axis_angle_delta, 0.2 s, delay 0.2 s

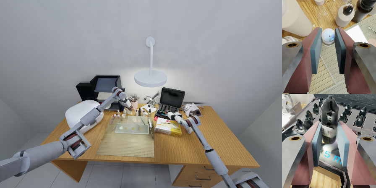R 749 -254 96, 86 3 -50, 3 -100 0, 17. L 763 100 108, 37 -22 -90, -53 -85 -1, 15. Base. Camera 110 0 734, 82 0 -57, -1 -100 -1

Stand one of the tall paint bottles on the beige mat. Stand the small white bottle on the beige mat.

right position: -1.8 -0.1 4.4; rotation: 0.42 -0.90 0.12 0.2; gripper: 1.1
left position: -3.1 0.7 3.6; rotation: -0.02 0.03 -1.00 12.8; gripper: 1.0
base: 0.0 0.0 0.0
